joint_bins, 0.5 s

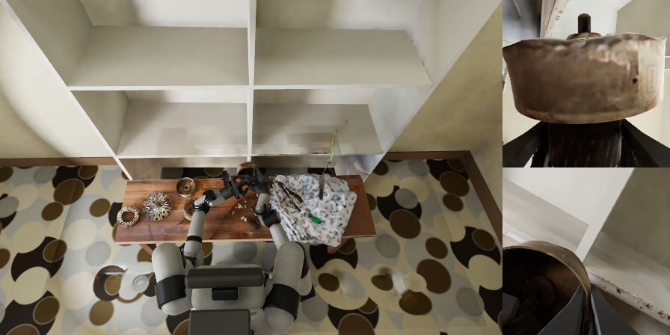R joints 14 24 -16 -125 -16 8 5, 533 -105 231, 97 23 8, 17 -88 44, 5. L joints 3 0 -6 -88 106 63 -3, 486 -71 210, 39 -87 29, 10 35 93, 51. Camera -121 -45 1342, 51 -3 -86, -4 -100 1

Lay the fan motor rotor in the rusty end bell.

140 115 135 122 112 130 118 0 128 128 128 129 125 128 125 29
